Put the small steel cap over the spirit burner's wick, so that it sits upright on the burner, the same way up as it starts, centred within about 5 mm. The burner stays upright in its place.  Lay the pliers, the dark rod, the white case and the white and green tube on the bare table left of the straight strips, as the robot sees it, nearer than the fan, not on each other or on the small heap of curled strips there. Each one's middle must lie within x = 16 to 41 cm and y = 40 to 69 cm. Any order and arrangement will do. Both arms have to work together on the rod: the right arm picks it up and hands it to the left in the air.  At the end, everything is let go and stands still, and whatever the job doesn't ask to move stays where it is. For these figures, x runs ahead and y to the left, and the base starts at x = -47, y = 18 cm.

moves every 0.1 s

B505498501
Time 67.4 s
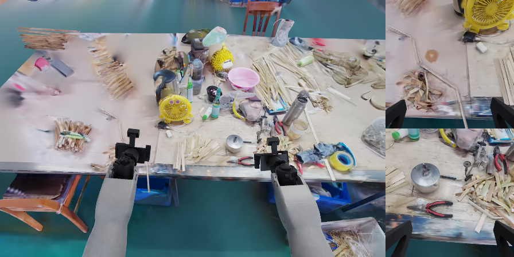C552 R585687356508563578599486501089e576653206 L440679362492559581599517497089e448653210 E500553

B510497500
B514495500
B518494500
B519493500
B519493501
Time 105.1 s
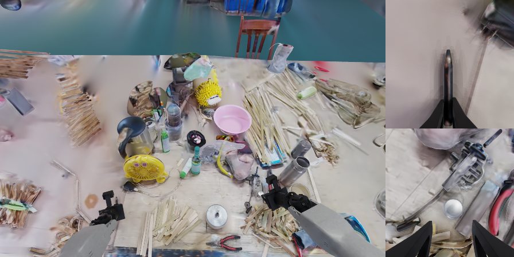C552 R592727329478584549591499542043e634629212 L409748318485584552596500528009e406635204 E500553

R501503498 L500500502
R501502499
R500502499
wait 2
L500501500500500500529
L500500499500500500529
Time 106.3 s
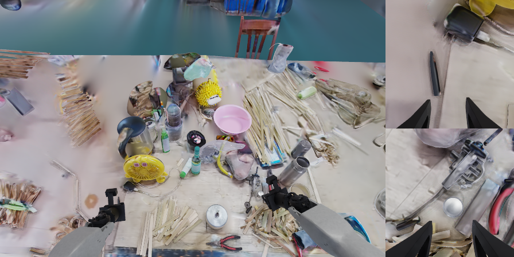C552 R592727328478585549591499542043e634629211 L419731314495584553600502507037e396627198 E500553

L559483478497525504500e489491495
L571491479497525502500e500501498
L578492479497525500500
L572492480497525502500
L566488487499525503500
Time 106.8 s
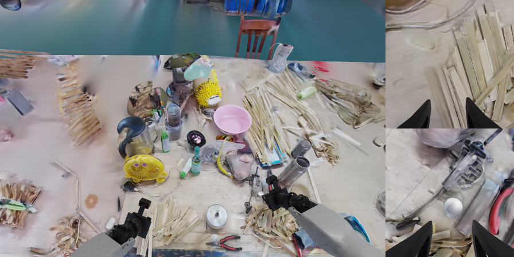C552 R592728328478585549591499542043e634629211 L454728301514588546592505462037e393625199 E500553

L567486490499525502500
L566488490499524503500
L567491488499524503500e513513523
L571492487499525502500
L573493486498525501500
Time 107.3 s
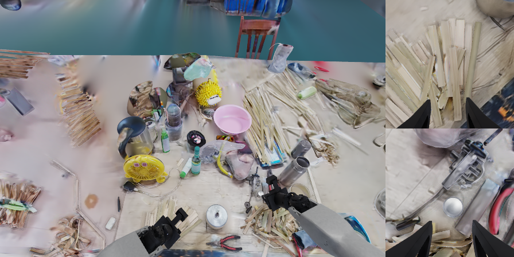C552 R592728328478585549591499542043e634629211 L488725291528591532565506425037e398629210 E500553

L571494487498524502500
L569494491500524502500
L570494491500524502500
L565501491499523502500
L560505495499521502500
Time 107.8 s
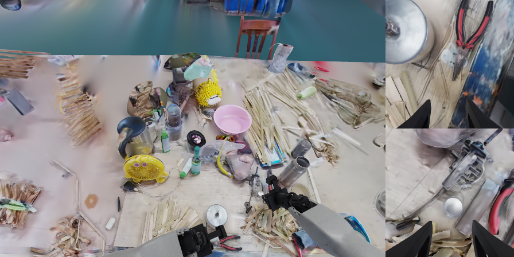C552 R592728328478585549591499542043e634629211 L521725280535593513527504404037e410635228 E500553

L546514502500519502500
L534522506500518502500
L520524508501514501500
L509522510501510501500
L503512508501504501500
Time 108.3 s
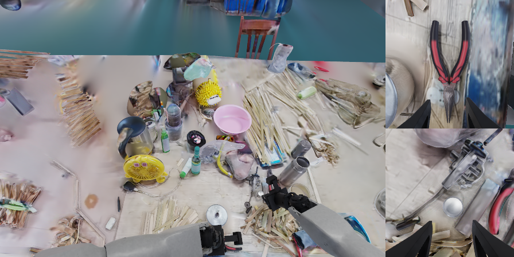C552 R592728328478585549591499542043e634629211 L534735280535594504502503400037e422637243 E500553

L500505504
L501500502
hold
hold
R498516504500500500519 L506513501500500500516
R497530508500499500519 L512525501500500500516
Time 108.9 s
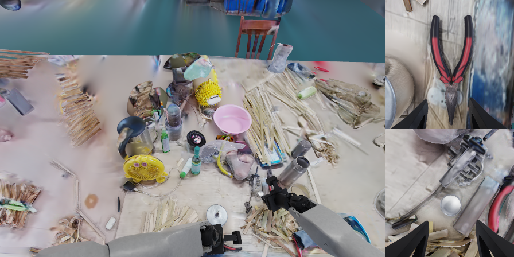C552 R594732328479585548591499542056e632630213 L534738281534594504502503400047e424637244 E500553

R493535513500500500511 L515529500500500500510
R489528517 L516526496
R491518517 L512520494
R493512515 L508516496
R496506508 L504509498
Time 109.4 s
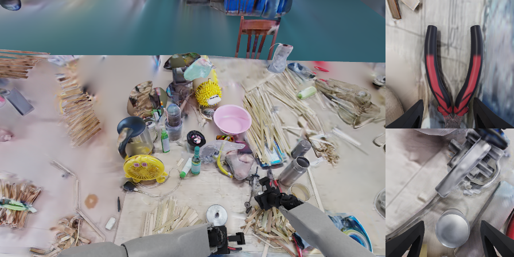C552 R590743333478585548591499542061e624635220 L540747281535594504502503400053e433641244 E500553

R498502504 L501505498
R498500502 L500503498
R498500502 L500503498
R498500502 L500503498
R499500502 L499503498
L499503498
L500502499
L500502499
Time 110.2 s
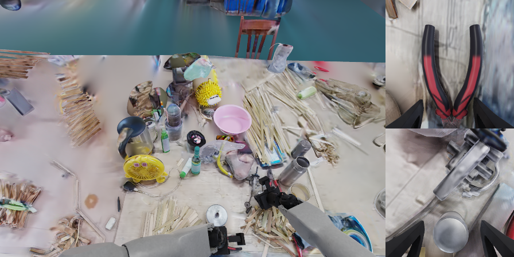C552 R590743334479585548591499542061e624635220 L540748281534594504502503400053e434641244 E500553

hold
hold
R500501500500500500460 L501501499500500500462
R499501500500500500460 L501501498500500500462
R499501500500500500472 L500501499500500500475
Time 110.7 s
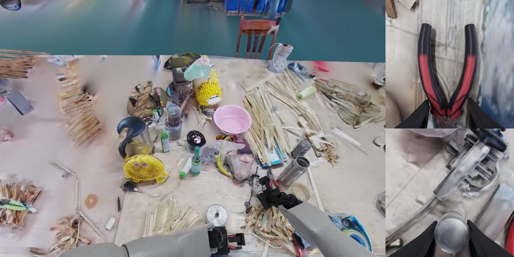C552 R590743334478585548591499542032e624635220 L540748281534594504502503400040e433641244 E500553

R500501499500500500489 L500502499500500500475
R500489499500500500489 L497485499500496500475
R500478500500500500489 L494468498500493500490
R501465500 L479458499499484499481
R506460500 L462458503499476500481
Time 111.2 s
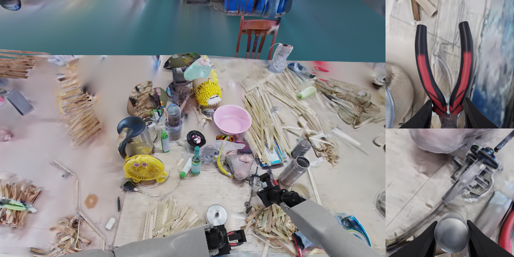C552 R589733334478585548590499543031e628633218 L536735282534594510518504402034e426640238 E500553

R504454498 L441476502499475501481
R503451498 L430494495498478501490
R495451494 L425504495497478500490
R488454491 L424506500498476500490
R470473482 L429502508499476500490
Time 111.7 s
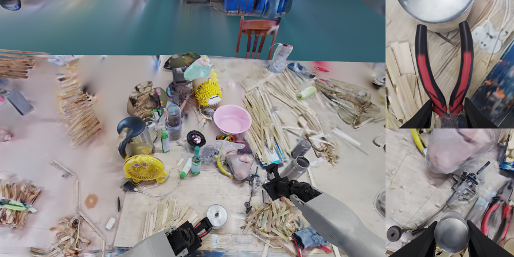C552 R587709334479584550591498542031e636627212 L502731286526594522556504418034e408635216 E500553

R456490476 L431502509499476500490
R446502471 L434501511499477499490
R444504470 L434502513499478500490
R446502474 L435503514499479499490e482488484
R449501476 L434502517500478500490e484489488
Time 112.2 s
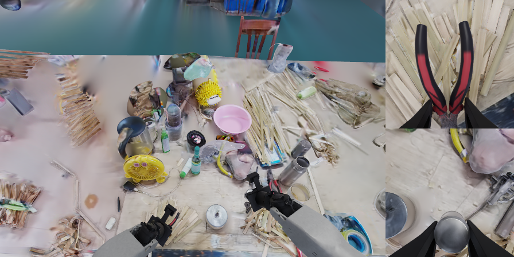C552 R563708322479585549591498542031e628633205 L470731294516594530585502447034e400630203 E500553

R450501477 L432502520500478500490
R450501476e480512492 L431500525501477501490
R455501478e484510495 L435501520500477500490
R459500481 L436503518499477500490
R469499489 L437503518499477499490
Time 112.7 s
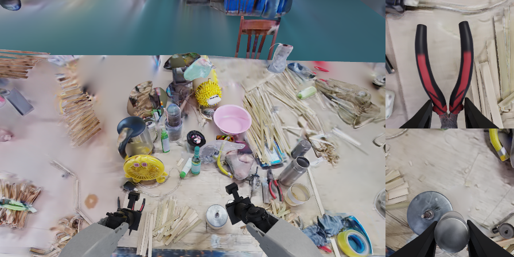C552 R542708311478585549591499542031e618638201 L435730305502594534599504484034e396627199 E500553

R469501488 L437502521500477499490
R474507487 L436501522501477500490
R480511488e496504503 L437501523500477500490
R491512494e503501508 L437502523500477499490e504505514
R500512500 L438501524500477499490e504506519
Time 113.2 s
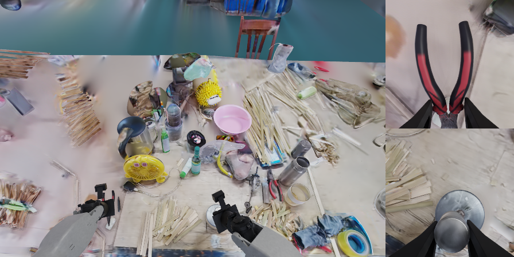C552 R530711305477585547590501543031e614641201 L403732314489595531597504525034e399630202 E500553

R507506507 L438502528502477500490
R504503503 L437503531502478500490
R501501501e507498507 L453517525502486499490
Re509498508 L468529520501493499490
R503500502 L481532514
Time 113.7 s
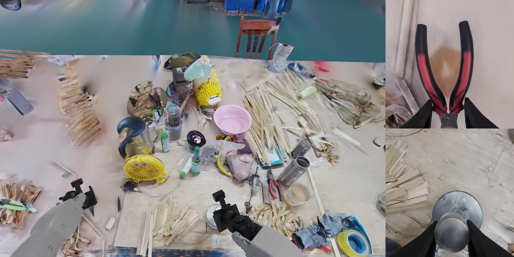C552 R531712306477585548590500543031e615640203 L376740322480594527587504548034e403632214 E500553

R505500504 L488528512
R501502500 L494518512
R499502498 L496512511
R499502498e508498508 L500505509
Re508498508 L501500508
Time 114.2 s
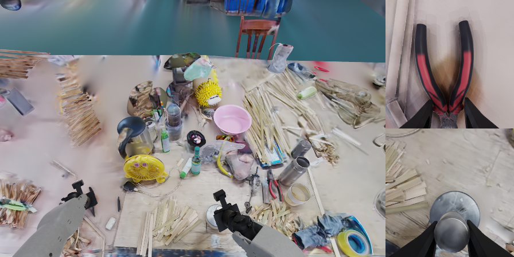C552 R531712306478585548590500543031e616640204 L373748324480594528587504549034e406634222 E500553

R502500503 L502500504
R502500504 L502500504
R499502499 L502500504
R499502497 L502500504
R499502498 L502500504
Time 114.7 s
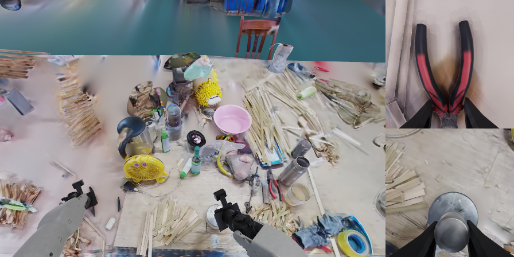C552 R532712307478585548590499543031e617639205 L373748324480594528587504549034e406634223 E500553

L502500503
L501500502
hold
hold
R499509501 L499500501500500500517
R499518503 L499500501500500500517
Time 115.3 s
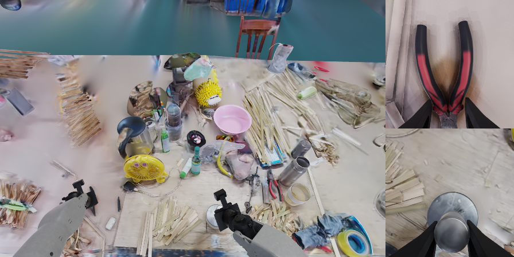C552 R533714307478585548591499542031e617639206 L374748325480594528587504549042e406634222 E500553

R500522502 L501484498500500500514
R498519501 L503470495
R497515500 L514460492503507499500
R498514500e500502507 L518460486504513500500
R498510501e501501507 L541476484504516500500
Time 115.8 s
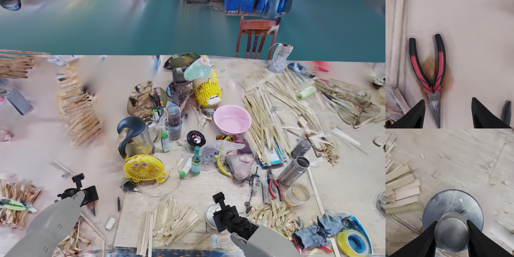C552 R532722306478585548590499543031e616640208 L382730326484592537592500539049e399630211 E500553

R500507502 L559493486504515499500
R502503503 L572503489504514498500
R501502501 L578504490504514497500
L571502491504514499500
L568500494505514499500
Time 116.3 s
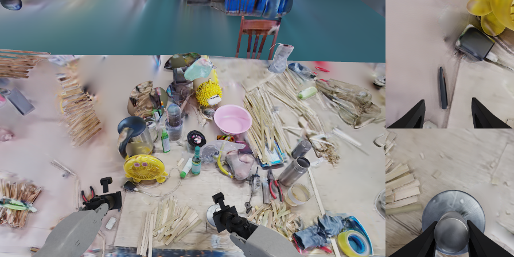C552 R532723307478585548590499543031e616640209 L415729323496588547599496515049e400631203 E500553

L568499495505514498500e516511491
L569499495505513498500e518513492
L572500498505513498500
L573500503505514498500
L567495518506515499500
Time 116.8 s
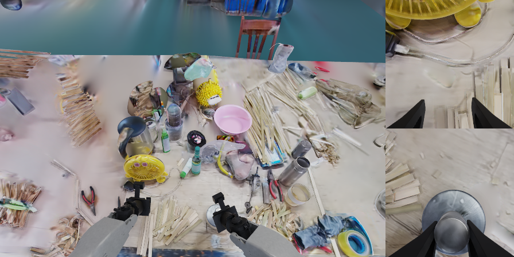C552 R532723307478585548590499543031e616640209 L451729322512584552599493489049e407635203 E500553

Re504499505 L560489533507515499500
Re504499505 L554486545507514498500
L548487551507513499500e523512542
L541492551507512499500e525510542
L539497546505511499500
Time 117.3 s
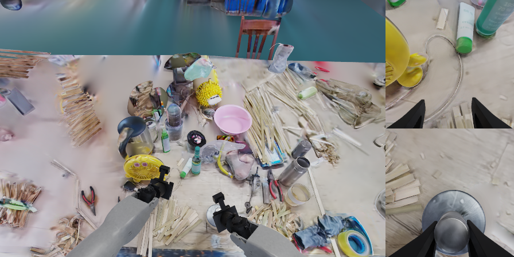C552 R532723307478585548590499543031e617640210 L476724342527577557593493464049e416640220 E500553

L530508536504510499500
L522514532504509500500
L511518523503507500500
L507518515502505500500
L502511508
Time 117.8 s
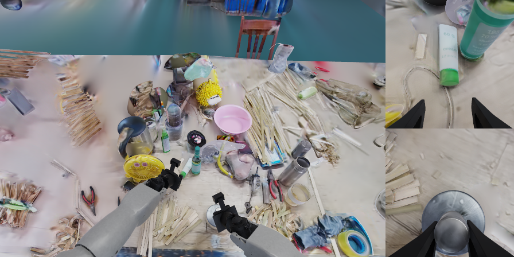C552 R532723307478585548590499543031e617640210 L485730354536574557588494452049e424641234 E500553

L500506501
L500502499
L500502499
L499503499
L499503499
L500502499
hold
L499502499
L499502499
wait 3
R500508500 L506512507500498501500
R501515500 L513521515500496501500
R501515500 L521526521500495500500
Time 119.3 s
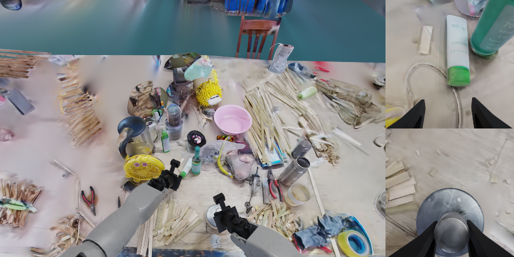C552 R533726307479585548591499542031e617640210 L485737357532575557589496455049e430641238 E500553

R498510500 L529523524501496498500
R497505500 L523519524501497499500
R497502501 L515517521
R497501500 L511512516
R497500500 L504509513
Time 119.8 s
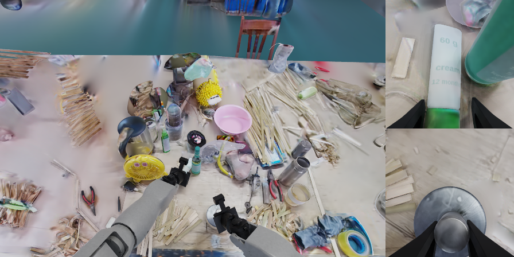C552 R533728307479585548591499542031e616640211 L493746365531574559591495458049e446642249 E500553

R497500500 L502504507
L502501503
L502500501
hold
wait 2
R500501500500500500524 L500500501500500500474
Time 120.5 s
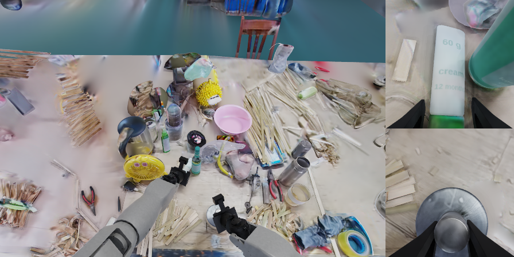C552 R533728307478585548591499542034e616640211 L493747366531574559591495458043e448641250 E500553

R500500500500500500524 L499500502500500500474
R500500500500500500517 L499501501500500500485
L500500501500500500490
R502491496 L496487493501500500490
R504481493 L492474485500500500490
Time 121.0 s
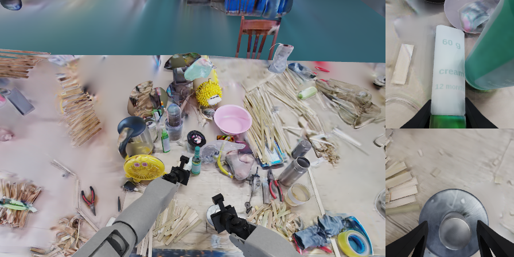C552 R532725307478584549590499543053e616640210 L495742366532574560590496457033e445642248 E500553

R506472490 L482472470501498499490
R507485491 L480489470499497500490
R506482491 L477494461498495501490
R504489494 L484496471498496501490
R503483493 L487492467500495498490
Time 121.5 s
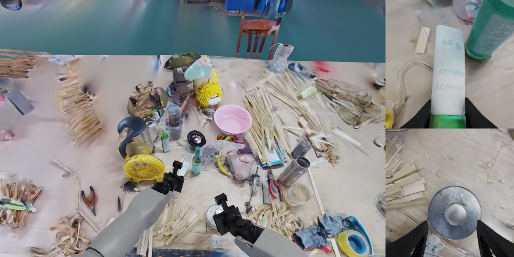C552 R533715304477584549590499543053e621637207 L486734353528574561593496462033e430643231 E500553

R505492496 L485499472500495500490
R504486494 L482499463500494499490
R503492496 L481504467499495500490
R503489495e511495502 L473502462499491500490e488501458
R503494497e510495505 L477502472499492500490e493501466
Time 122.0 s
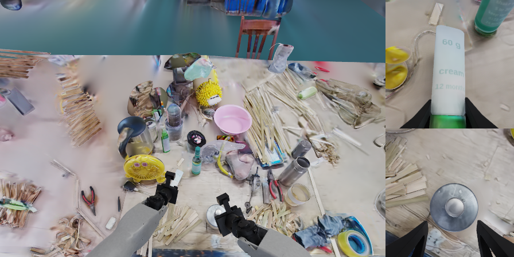C552 R534710301478585548590500543053e624636205 L478732339522574564596496472033e423643216 E500553

R504490497 L471499467500490500490
R505493501 L481503468499493500490
R501496500 L464504467499490500490
R502501499 L446504468499487500490
R502502499e506498507 L429499477500486500490
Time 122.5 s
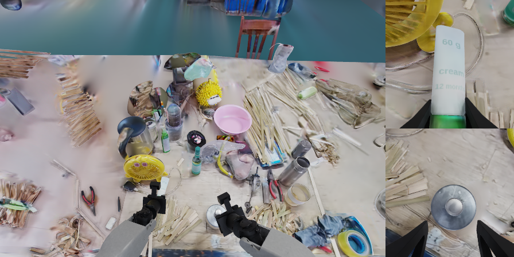C552 R534707301478585549590500543053e626634206 L461731327511573567599494490033e418641201 E500553

R502502499e507497508 L426504478499487501490
R503501502 L428504484499487501490e487492476
R503500504 L429503489500487501490e492494480
L432504490499487500490
R499502498 L435505489499487499490
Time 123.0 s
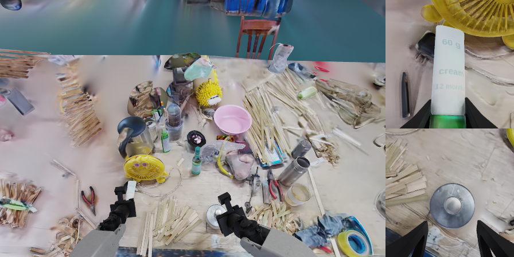C552 R535707301478585548590499543053e627634208 L426731322495574567599495512033e412636192 E500553

R500502498e506498507 L434507490499488500490
Re506497508 L431509492500488501490
R502500502 L444519493500492500490
R501500503 L458527493500495500490
R498501499 L473532494499497500490e509508511
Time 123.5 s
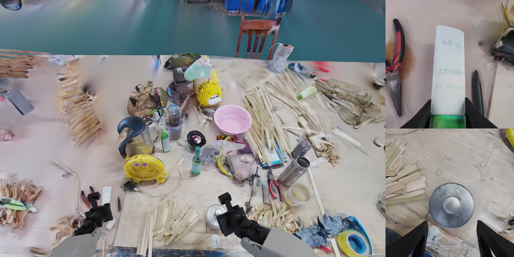C552 R536707302478585548590499543053e629633210 L398739317485574565596496526033e409635193 E500553

R499502498 L483528500e512510514
R499502499 L495521503
Re504498506 L497515504
Re504498506 L499508503
R502500502 L499502503
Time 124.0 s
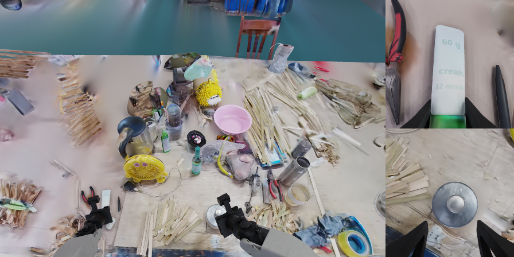C552 R535707301478585548590500543053e629632211 L395747317485574565596495527033e413638197 E500553

R502500502
hold
R500502498
R500502499
hold
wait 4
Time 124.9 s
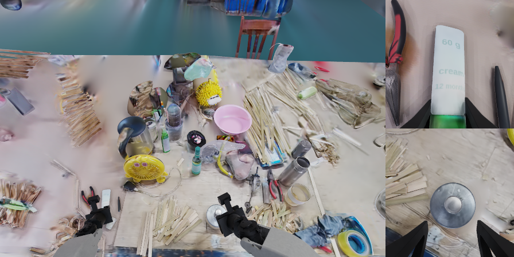C552 R535707301478585548590499543053e630632211 L396747317485574566596495527033e413638197 E500553

L499500500500500500516
L500500500500500500516
L501488494500500500512
L501476488
L503466477
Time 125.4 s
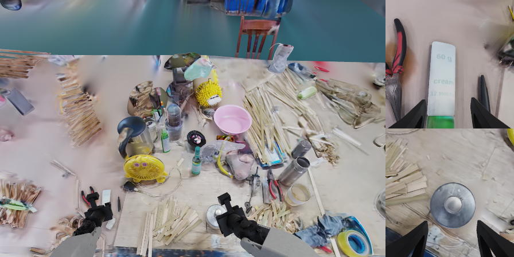C552 R535707301478585548590499543053e630632211 L397738318485572568596494527047e410635193 E500553

L502481476
L505479471
L506470469
L511458468
L506467466
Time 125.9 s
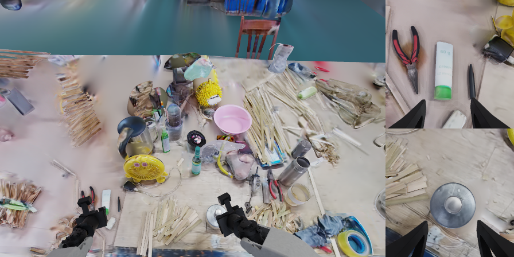C552 R535707301478585548590499543053e630632211 L399721308485572568596494527047e404627177 E500553

L506473469e494482466
L507480475e499487473
L506483479
L506494485
L503502490
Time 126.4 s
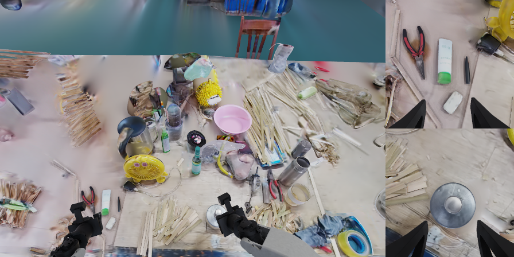C552 R535707301478585548590499543053e630632211 L402711300485573567596495526047e402621167 E500553

L500505494
L500504497
L500504497
L500504496
L500503497
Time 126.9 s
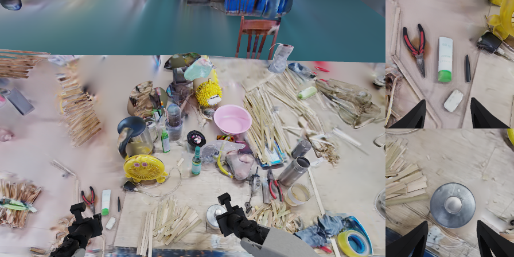C552 R535707301478585548590499543053e630632211 L401711299485573567596495527047e402621167 E500553

L500503498
L500502499
hold
hold
hold
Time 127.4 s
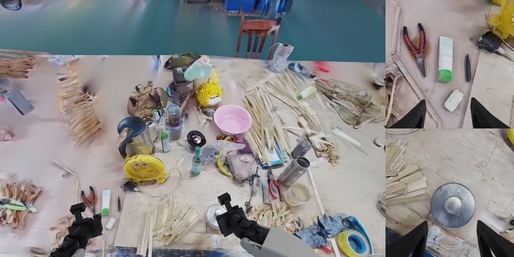C552 R535707301478585548590499543053e630632211 L401711299485573566596495527047e402621167 E500553

hold
hold
hold
hold
hold
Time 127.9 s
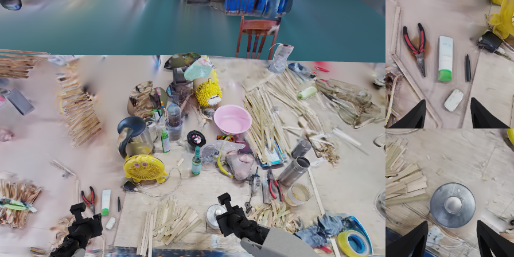C552 R535707301478585548590499543053e630632211 L401711299485573566596495527047e402621167 E500553

done
